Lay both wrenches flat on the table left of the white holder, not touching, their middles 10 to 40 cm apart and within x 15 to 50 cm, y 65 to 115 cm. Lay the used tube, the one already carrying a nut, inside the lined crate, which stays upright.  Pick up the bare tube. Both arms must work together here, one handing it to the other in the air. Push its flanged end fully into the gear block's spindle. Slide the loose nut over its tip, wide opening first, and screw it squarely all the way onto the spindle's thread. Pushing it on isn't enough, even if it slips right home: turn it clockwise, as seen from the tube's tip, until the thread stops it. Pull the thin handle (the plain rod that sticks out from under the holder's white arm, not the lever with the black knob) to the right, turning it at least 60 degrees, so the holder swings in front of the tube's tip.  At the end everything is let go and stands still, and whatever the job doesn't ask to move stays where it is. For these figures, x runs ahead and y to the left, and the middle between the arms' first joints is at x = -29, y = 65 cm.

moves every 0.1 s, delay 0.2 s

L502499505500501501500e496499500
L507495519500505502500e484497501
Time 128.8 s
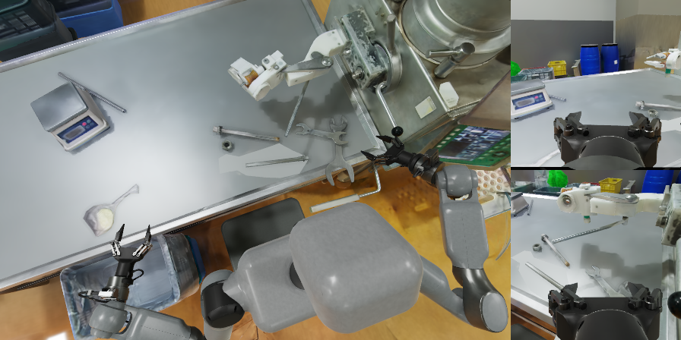C575 R608739341445559559573500569090e653702205 L396736264502527596600501497090e466755162

L516490539499511505500e467493502
L527487555498516508500e451488505
L539488563496520509500e441482508
L551493565495523511500e434475511
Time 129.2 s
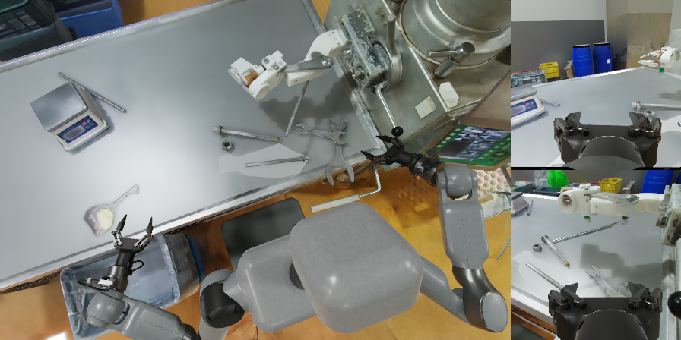C575 R608739341445559559573500569090e653702205 L399734274510528595599506488090e457752162

L560500561493524512500e431466514
L566511552490524513500e432458517
L566521539488523513500e435450520
L561530524487521513500e442445520
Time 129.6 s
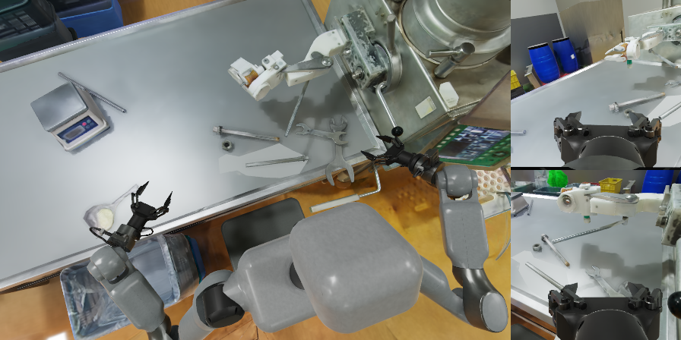C575 R608739341445559559573500569090e653702205 L419732300533539586589519458090e432741167

L552538510486518514500e451442520
L541541499486515513500e460442520
L529541490487512512500e469446517
L517536486489509510500e478454514
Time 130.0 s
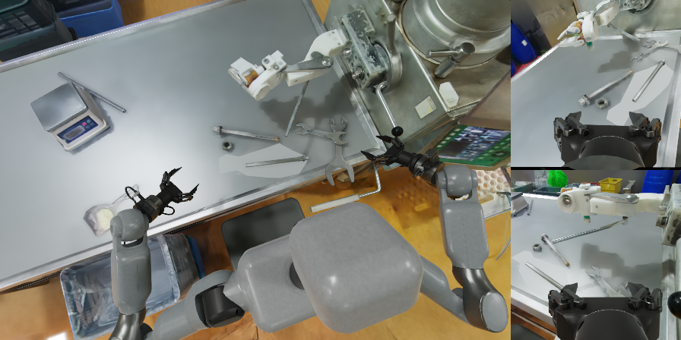C575 R608739341445559559573500569090e653702205 L443746309544564563567524430090e408717175

L511527486491506507500e486465511
L505517490494503505500e492478507
L502507495498502502500e497491503
hold
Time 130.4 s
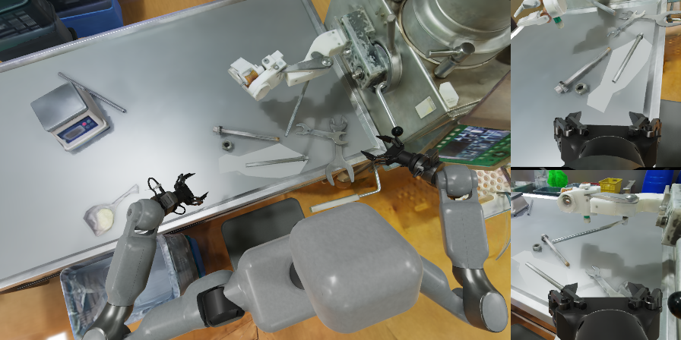C575 R608739341445559559573500569090e653702205 L447757304542575552559521422090e400703180

hold
hold
hold
L499500501e500499501
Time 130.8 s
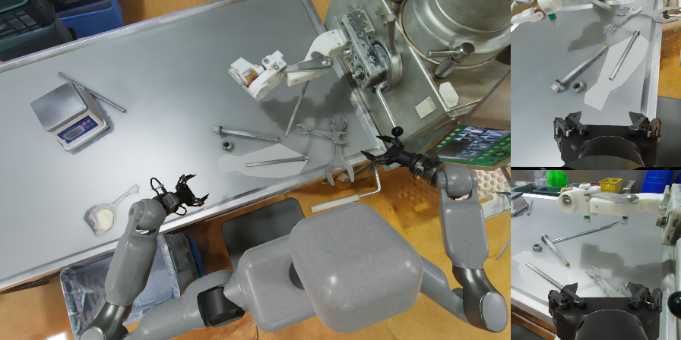C575 R608739341445559559573500569090e653702205 L448758304542576550557521421090e400701180

L500501502500499499500e500502501
L502503503500498497500e501507500
L503505505500497494500e503513501
L505507507500496492500e503517502
L508507509500496491500e504521504
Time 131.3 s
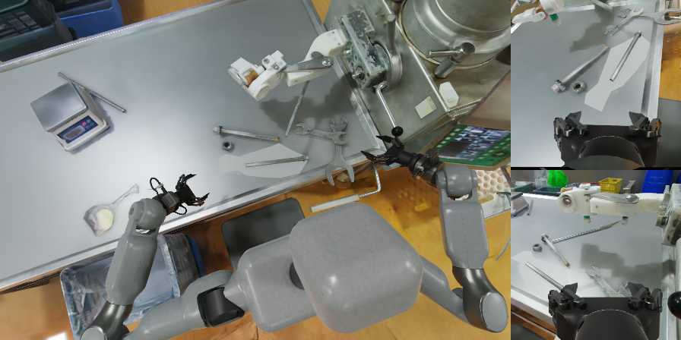C575 R608739341445559559573500569090e653702205 L448759305543574551560519422090e400704181

L512508511499497490500e504524508
L516509514499498489500e504527512
L521510517500498488500e504528515
L528509519500499488500e505529519
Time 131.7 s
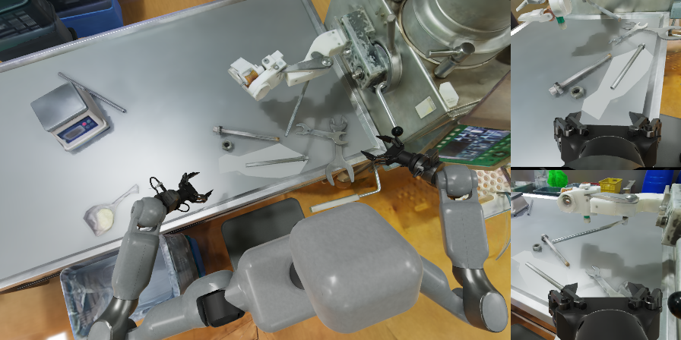C575 R608739341445559559573500569090e653702205 L452762308550569553565511425090e402711183

L535508521499501488500e505530526
L541507523499503487500e504529533
L547506524499505488500e504527538
L553505524498507489500e504524545
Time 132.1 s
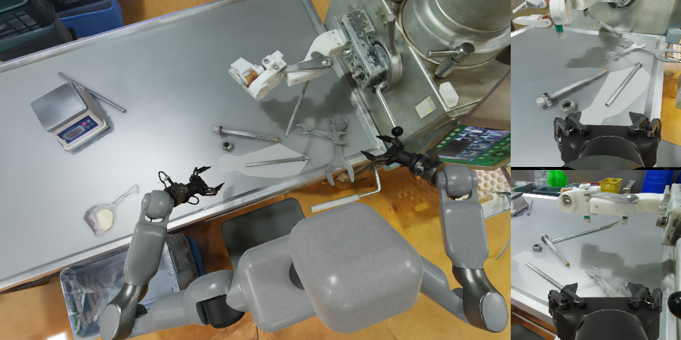C575 R608739341445559559573500569090e653702205 L466765317563558552565498424090e404724194

L559503523498509491500e504519551
L561503521498510493500e505514555
L564502517497512496500e505507558
L563503513497513499500e506500562
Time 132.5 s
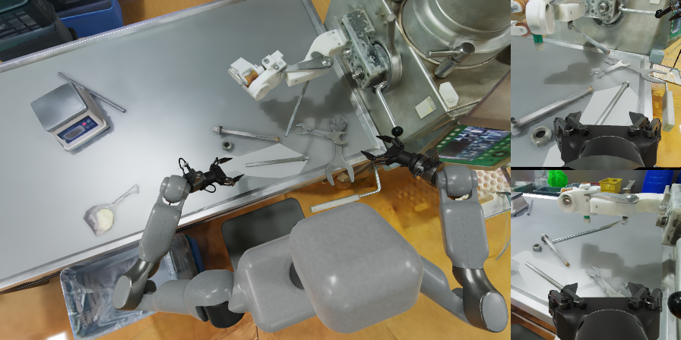C575 R608739341445559559573500569090e653702205 L489766327575550543555488417090e405731212

L560504510498514501500e506493562
L555509506498514504500e507486562
L549512503498514507500e509479561
L541515500498513510500e510472559
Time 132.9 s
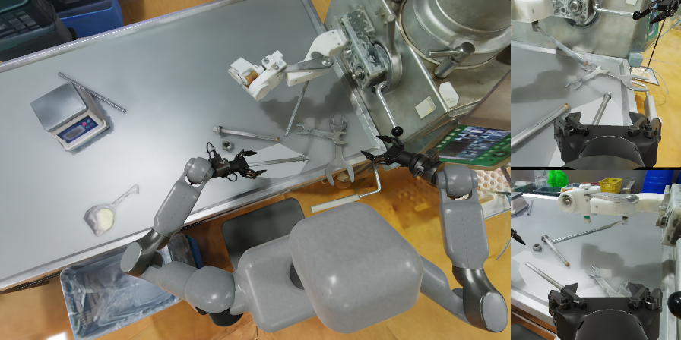C575 R608739341445559559573500569090e653702205 L511768331581551528540485410090e407731233

L530519500499512512500e511467555
L519522501499511514500e512463551
L509523503500510516500e514460546
L500523505501508517500e515458541
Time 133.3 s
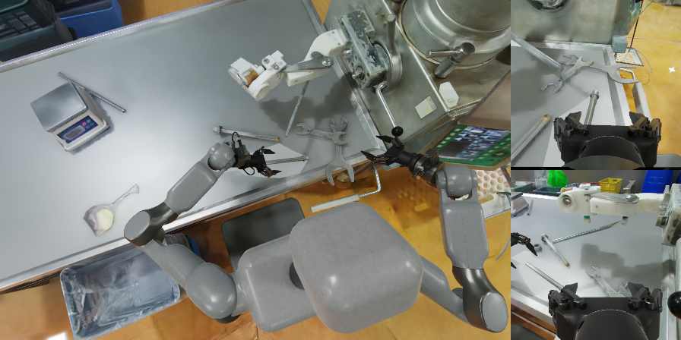C575 R608739341445559559573500569090e653702205 L528775331576564511524488404090e412718258

L491522506501507517500e515458535
L484521508501506517500e515460529
L480518511502504516500e514462524
L478514512502503514500e513465519
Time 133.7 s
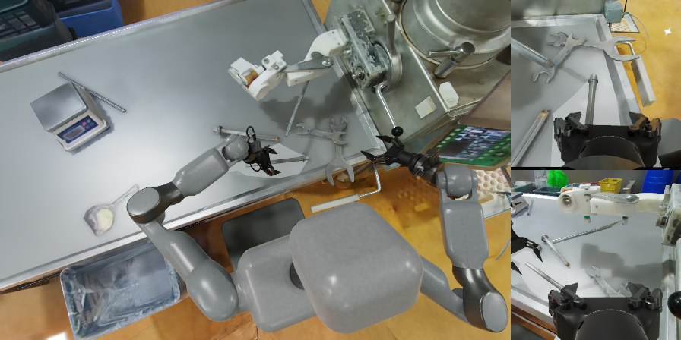C575 R608739341445559559573500569090e653702205 L525783333560580504515494401090e417702273

L477511511502502512500e512470515
L480507511502501510500e510476511
L485505508501501508500e508483508
L491503505501501505500e505490505
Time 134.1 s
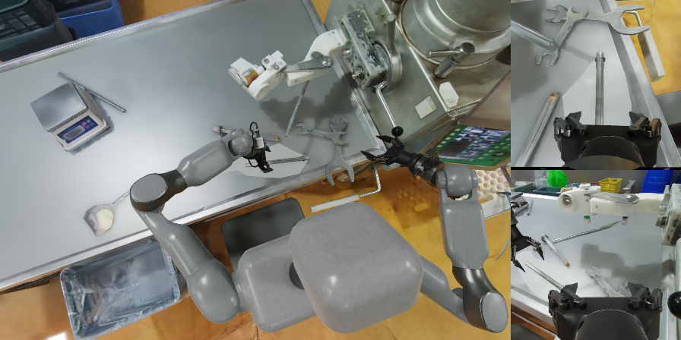C575 R608739341445559559573500569090e653702205 L518787337547588505513498401090e421691279

L495502502e502495502
L498501500
hold
hold
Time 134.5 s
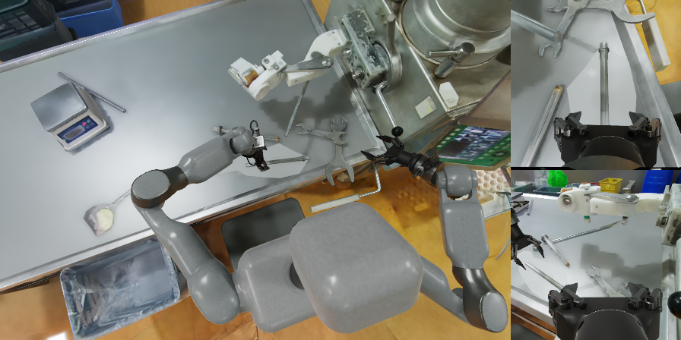C575 R608739341445559559573500569090e653702205 L515788339542590505512500401090e423687281

hold
L501502500500500500460
L502504500500500500460
L502505499499500500467
L502506499499500500487e507490506
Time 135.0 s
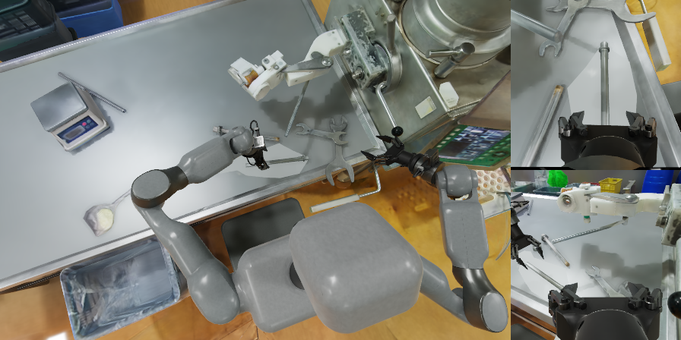C575 R608739341445559559573500569090e653702205 L515789339542590506512500401069e424687281

L502505500e508487506
L499505501
L500505501
L502505500
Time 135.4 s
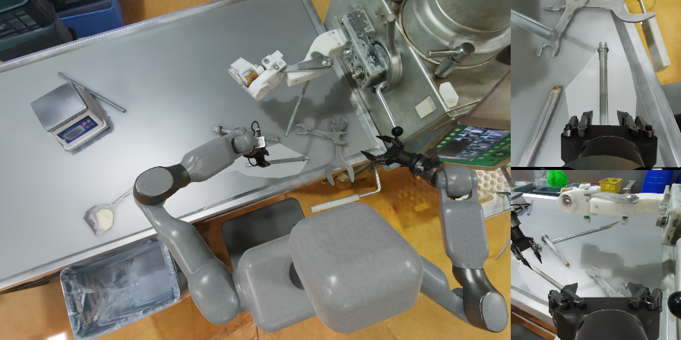C575 R608739341445559559573500569090e653702205 L516791339542590505512500401047e426685283

L502506500e506493505
L502506500e507491505
L500505501
L500505501
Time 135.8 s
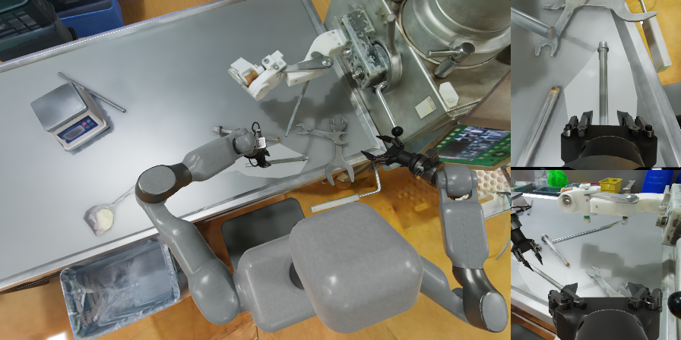C575 R608739341445559559573500569090e653702205 L517793338543590505512499401047e427684284

L501505500
L502506500
L502506500e506495504
L502506500e507494504
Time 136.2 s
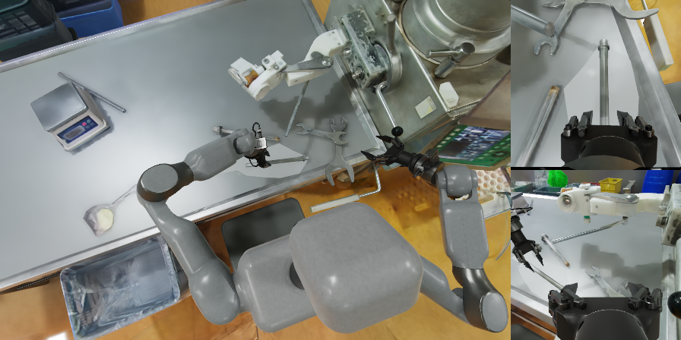C575 R608739341445559559573500569090e653702205 L517794339542590505512499401047e429683285

L500505501
L501505501
L502505500
L502506499
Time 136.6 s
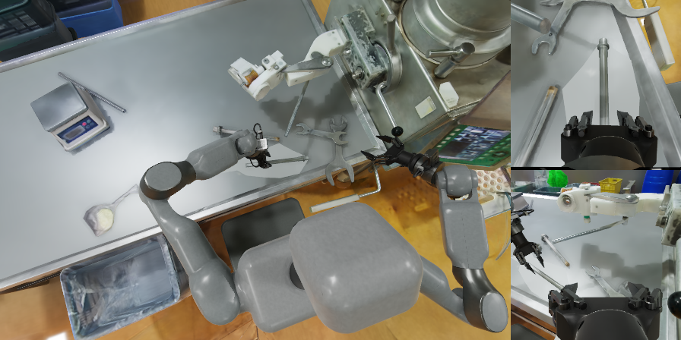C575 R608739341445559559573500569090e653702205 L518796339542590505512500401047e430683286

L502505500
L501505500
L501506500
L501506500e505499503
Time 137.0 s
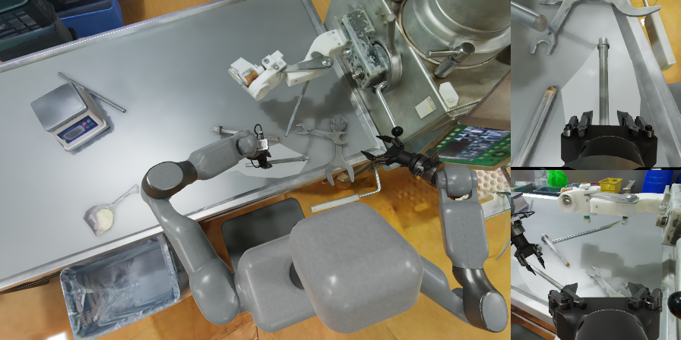C575 R608739341445559559573500569090e653702205 L519798339542590505512499401047e431684287

L501506500e505498503
L500505501
L500505501
L501506500
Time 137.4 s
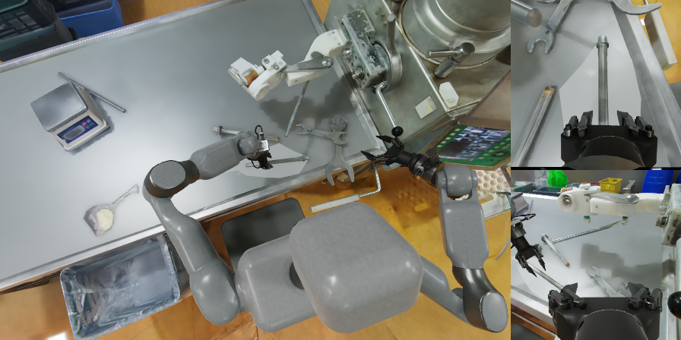C575 R608739341445559559573500569090e653702205 L519800338542590505512499401047e432684287

L500505500
L500504500
L500505500
L500506500
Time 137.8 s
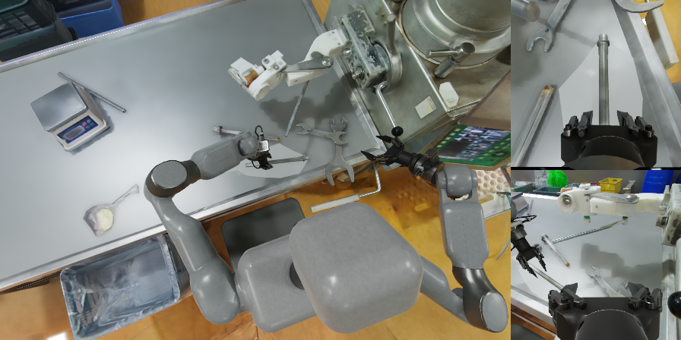C575 R608739341445559559573500569090e653702205 L520801339542590505512499401047e433685288

L499506500
L499506500
L500506500
L500506500
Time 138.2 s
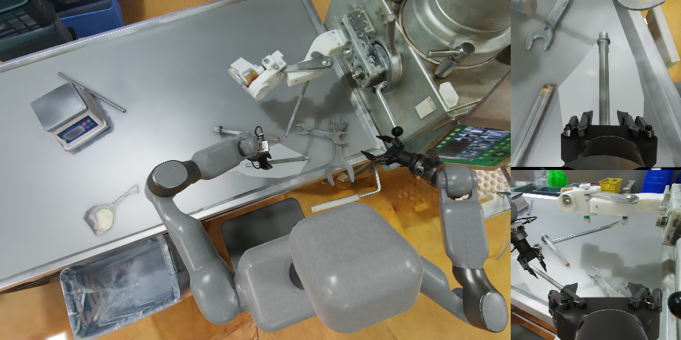C575 R608739341445559559573500569090e653702205 L519803339542590505512499401047e433686288

L500500500
L500500500
hold
hold
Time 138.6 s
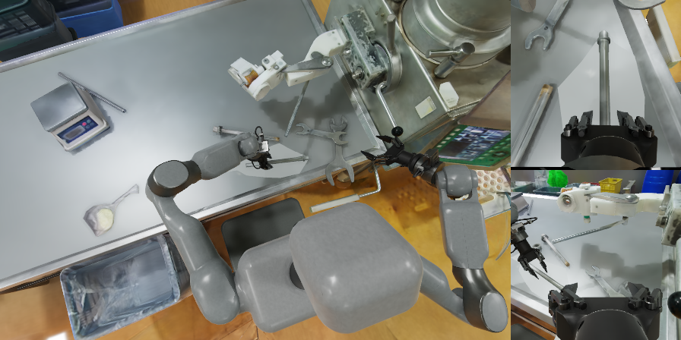C575 R608739341445559559573500569090e653702205 L520804339543590505512500401047e433686288

hold
L500500500
L500499500
L500499500500499500460
L500499500500499500460
L500499500500500500465
L500499500500500500482
L500499500500500500482
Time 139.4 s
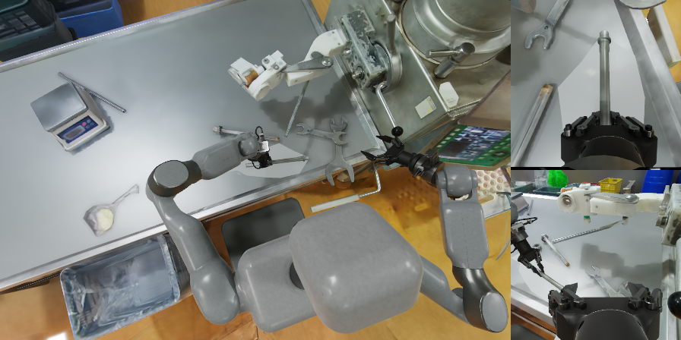C575 R608739341445559559573500569090e653702205 L520804339542591505513499401019e433686288

L500499501501500500482
L500485500
L500471499
L505458493
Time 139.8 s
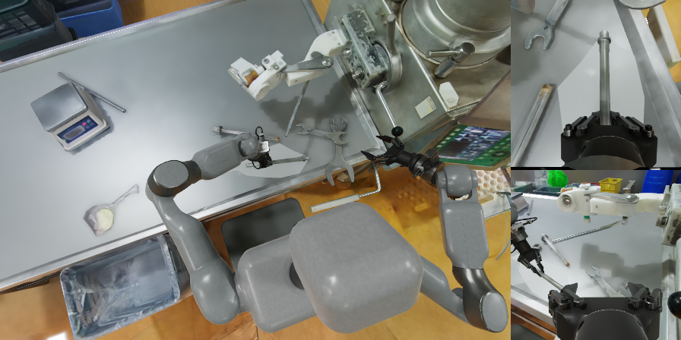C575 R608739341445559559573500569090e653702205 L519802338542591505513499401019e432684287

L508454484
L511452477
L511452476
L511452475e498456488
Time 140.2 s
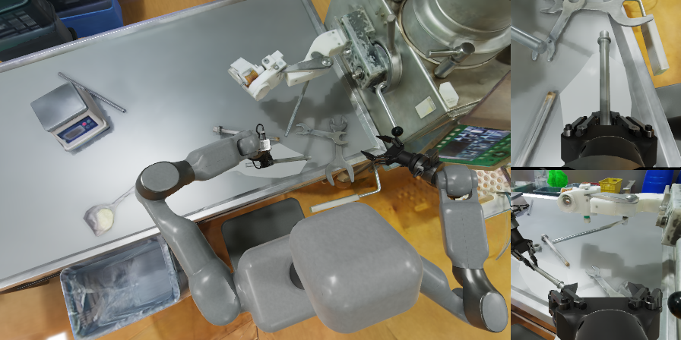C575 R608739341445559559573500569090e653702205 L521785333542591505514500401019e429674284

L511452476e502451488
L505472486
L502492494
hold
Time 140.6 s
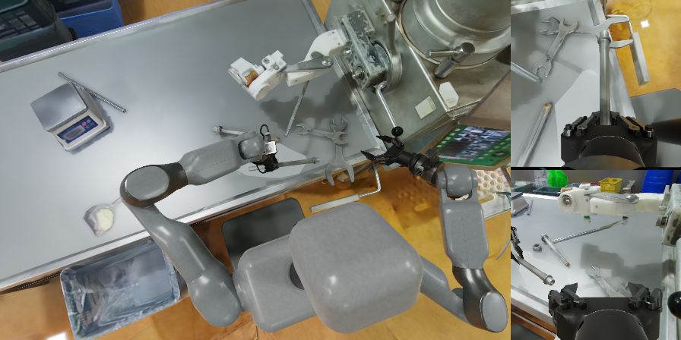C575 R608739341445559559573500569090e653702205 L525768325542590506513500401019e428661280

hold
hold
L494496506501499500490e498495497
L478483520505497502490e496481488
L458465538510494504490e493463476
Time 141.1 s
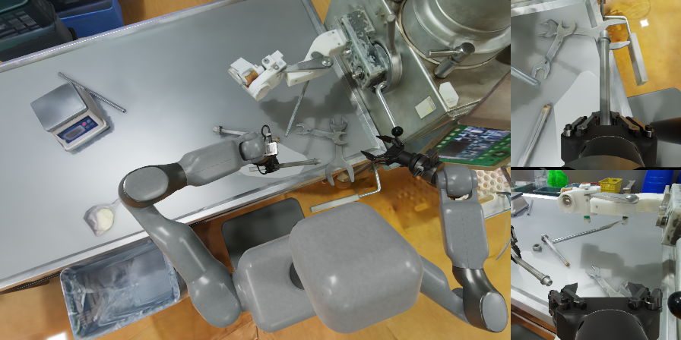C575 R608739341445559559573500569090e653702205 L524768325542591506513500401019e427657277

L443447551514491505490e492451465
L435434554517490506490e493447456
L435425549518490505490e494450451
L442425539516491504490e496457451
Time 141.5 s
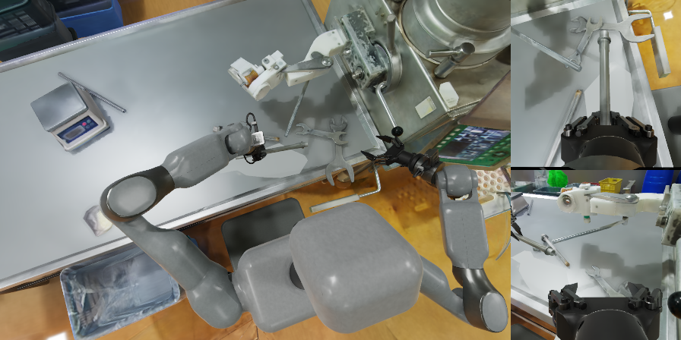C575 R608739341445559559573500569090e653702205 L503750342534590526523519404019e425643266

L454436528513493503490e498468459
L472458516509495502490e499481473
L488482506504498500490e500492488
L497497501
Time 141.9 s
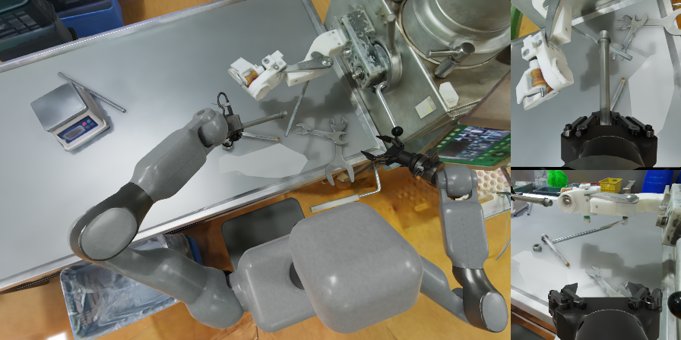C575 R608739341445559559573500569090e653702205 L486727354527586544530535412019e424630252

hold
hold
hold
R498500502501499499500e501501502
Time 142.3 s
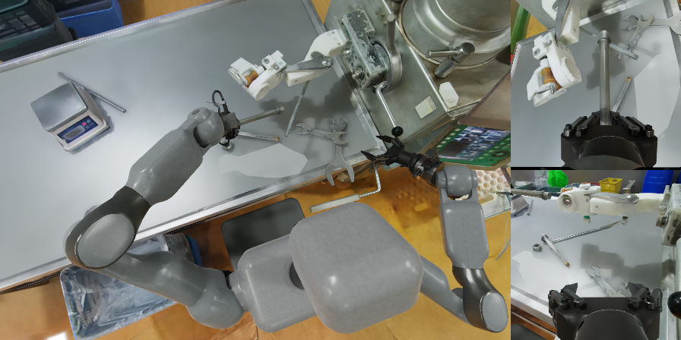C575 R608739341445559559573500569090e653702206 L484724354527585546531537413019e424628249

R493500509504496496500e505503509
R483500518509491492500e509505518
R472498525514486489500e514507528
R460496530518481487500e516508537
R449492532521477484500e518508546
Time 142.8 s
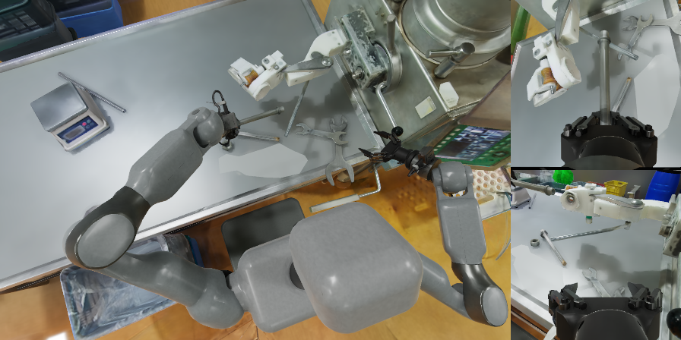C575 R604739346445558560566487574090e655703210 L484724354527585546531537413019e424628249

R438488529524473483500e518506553
R428483523527469482500e516503557
R422483515528467482500e513500560
R417482504528465482500e510496561
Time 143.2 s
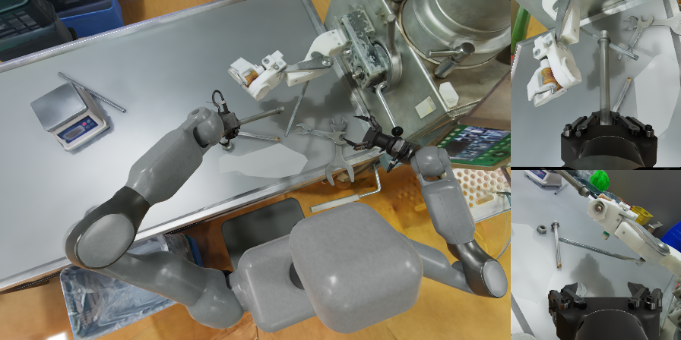C575 R582735359437552558526444579090e662705230 L484724354527585546531537413019e424628249

R418486492528464482500e507491560
R422490482527464483500e504487557
R431497473524465484500e501485553
R443502469521467484500e498483548
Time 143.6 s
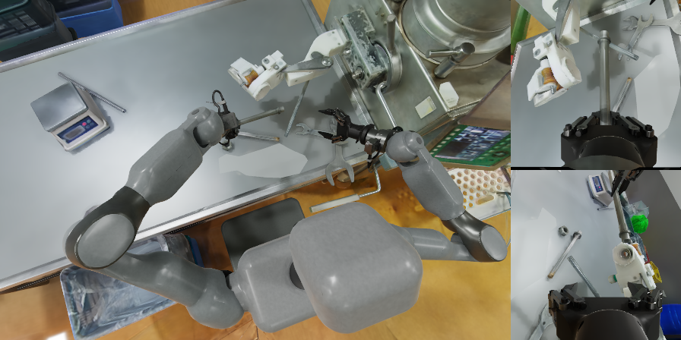C575 R554729359426548546480418554090e665704249 L484724354527585546531537413019e424628249

R455506470518471485500e497483541
R467507473515476488500e496484533
R478507478511482491500e496487523
R488506487506490494500e498492514
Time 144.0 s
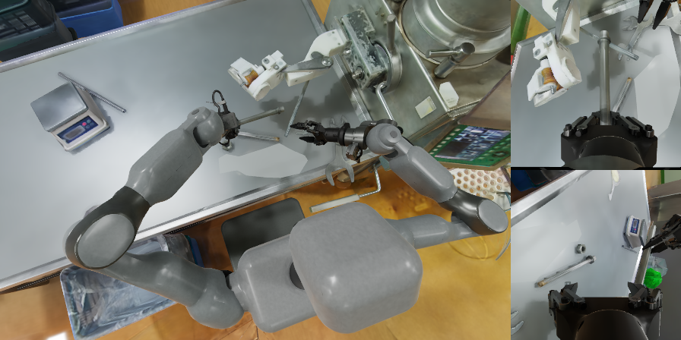C575 R533731346421555525445417509090e664698267 L484724354527585546531537413019e424628249

R494502494502496498500e499497507
R498500498
hold
hold
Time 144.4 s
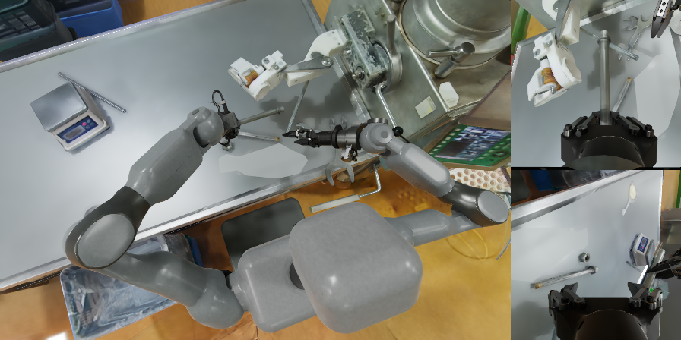C575 R530732343421558521441419500090e663695272 L484724354527585546531537413019e424628249

hold
R498499501501499499500e499498503
R493497504505497498500e498494510
R487494508510495496500e496488519
R480490510514492494500e493480527
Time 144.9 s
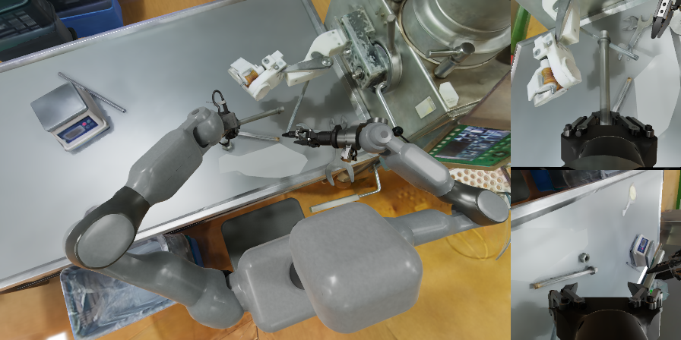C575 R529732344421558522440420496090e663693275 L484724354527585546531537413019e424628249

R474486511519489493500e489473534
R468484510523486491500e485466538
R464483508526483489500e480457540
R462477507529481488500e474447539
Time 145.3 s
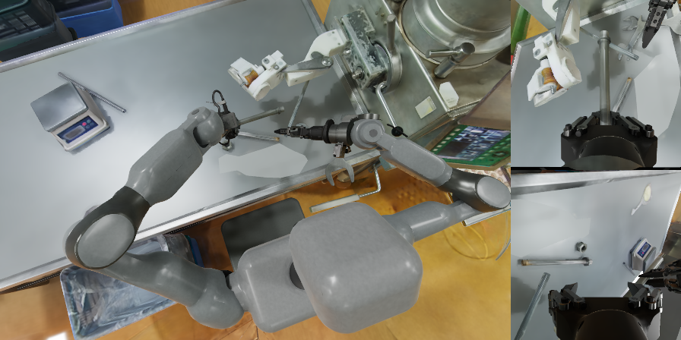C575 R521728348423559526436428473090e660686283 L484724354527585546531537413019e424628249

R461476504531479486500e469441534
R461479500533477484500e464435528
R463482497534476483500e459431521
R468487494533476481500e456429511
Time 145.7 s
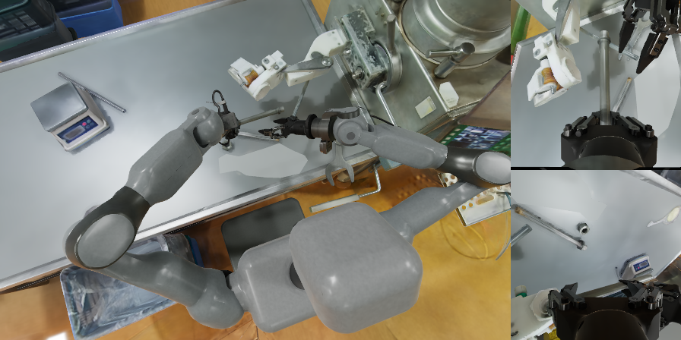C575 R504718350426560531442466426090e647663297 L484724354527585546531537413019e424628249

R475491493533475478500e453429501
R481495494532476477500e451431492
R490499498530478476500e451436484
R498502501527480475500e452442477
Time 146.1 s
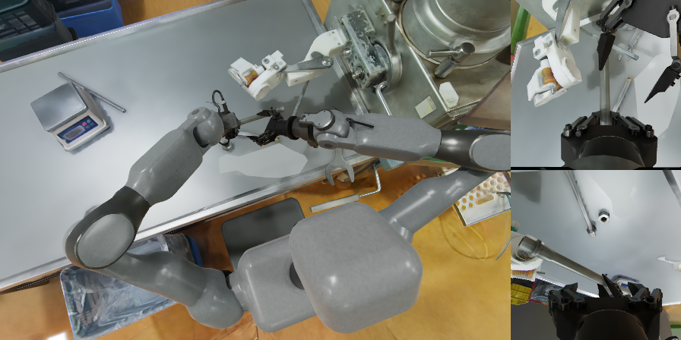C575 R494714348431564534466512407090e633640300 L484724354527585546531537413019e424628249

R504501505525483475500e454449473
R508500508522485477500e458458471
R511500509518488479500e463466472
R513499511515492482500e470474475
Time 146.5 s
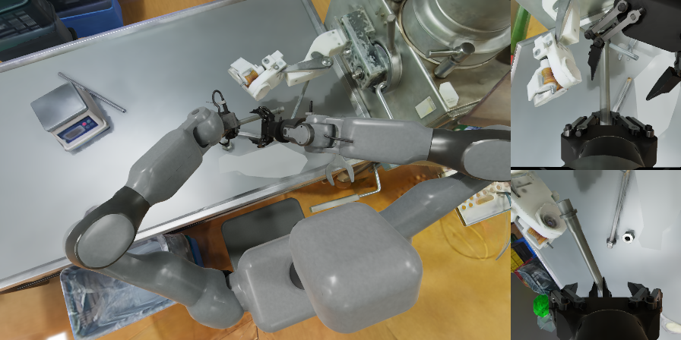C575 R494715349444572542507554416090e614618291 L484724354527585546531537413019e424628249

R511498509511494487500e477482480
R507499506506497492500e486489487
R503499503503499497500e494495494
hold
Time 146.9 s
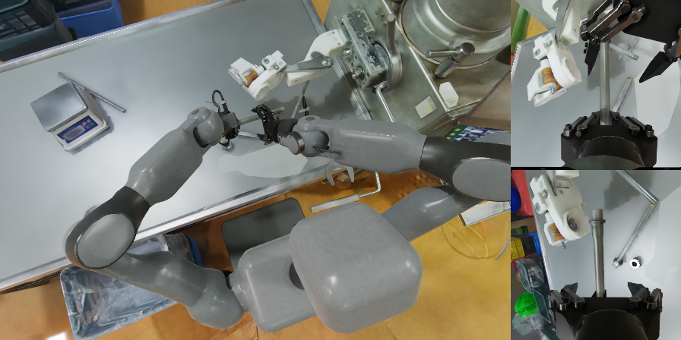C575 R498714352453574548524563426090e605610284 L484724354527585546531537413019e424628249

hold
hold
hold
R500500500500500500460 L501496497
R500500500500500500460 L502493495
